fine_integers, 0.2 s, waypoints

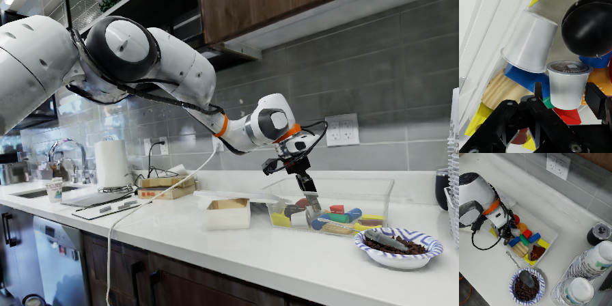R 758 -241 52, 13 -26 -96, 85 52 -2, 52. Camera 0 -520 279, 80 60 -6, 59 -80 -10
75785,-24134,5228,14102,25155,-2419,5179

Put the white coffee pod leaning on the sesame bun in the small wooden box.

76718,-24634,4473,14027,24961,-2292,5204
